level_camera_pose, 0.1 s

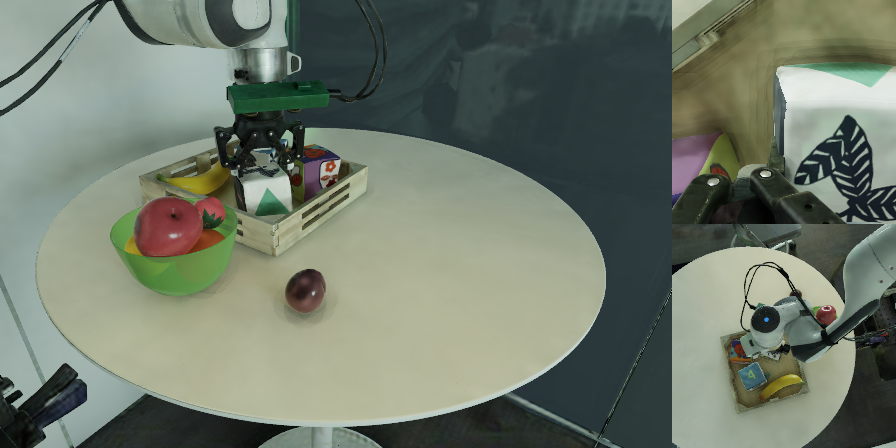R -114 309 684, 0 100 0, -92 0 -39, 70. Camera 368, 2 49 87, 100 -3 0
R471577421500600500408500461070

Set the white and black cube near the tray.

R471573420499600500408500462029
